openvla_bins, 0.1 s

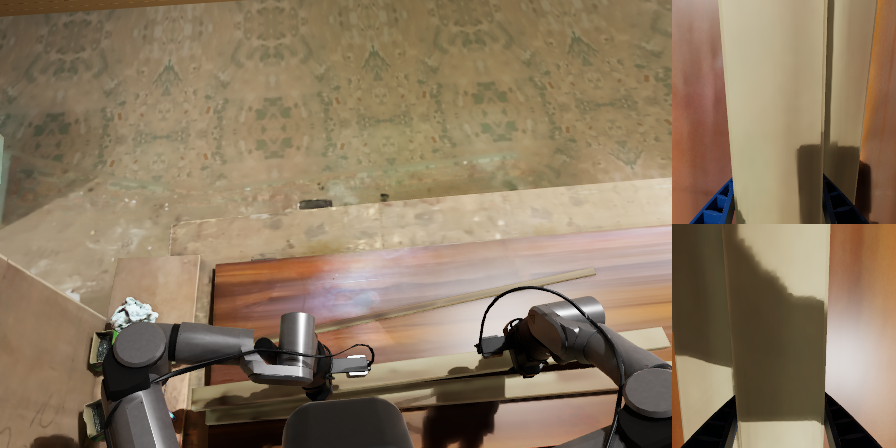R 409 315 1115, -6 51 86, -12 -86 50, 48. L -29 365 1094, 19 48 86, 13 86 -50, 48. Camera 1253, -2 -45 -89

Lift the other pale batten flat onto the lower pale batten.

132 135 122 128 129 130 9 132 133 123 128 130 129 9
